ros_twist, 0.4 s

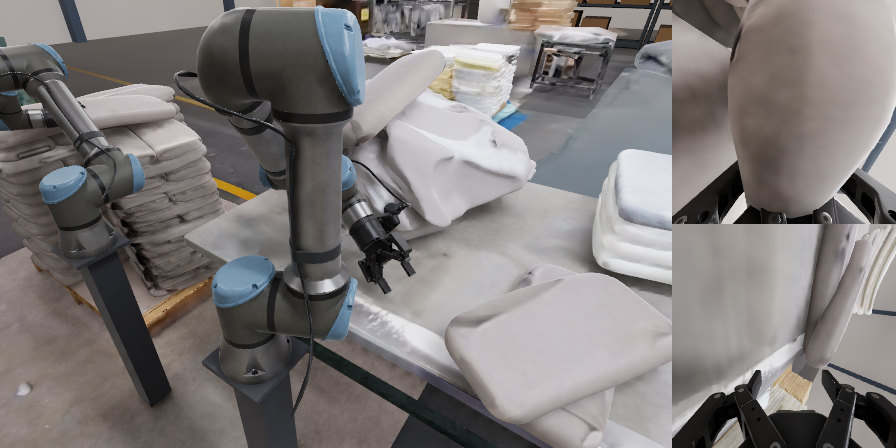R 298 -531 76, -27 -80 -53, 8 -57 82, 88. L 387 970 195, 95 -31 -9, 9 -2 100, 50. Camera -343 -806 685, 68 49 -54, 58 -82 -1

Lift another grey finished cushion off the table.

right_twist: {linear: {x: -0.035, y: -0.194, z: 0.029}, angular: {x: -0.83, y: -0.12, z: -0.19}}
right_gripper: {position: 0.088}
left_twist: {linear: {x: 0.000, y: 0.000, z: 0.000}, angular: {x: 0.00, y: 0.00, z: 0.00}}
left_gripper: {position: 0.010}
